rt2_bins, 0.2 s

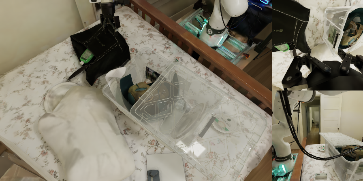R 599 -315 311, 30 42 -85, -8 90 42, 88. Camera 1008 339 1123, -30 -33 -89, -74 67 0

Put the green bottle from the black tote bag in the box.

0 140 110 121 115 123 132 0
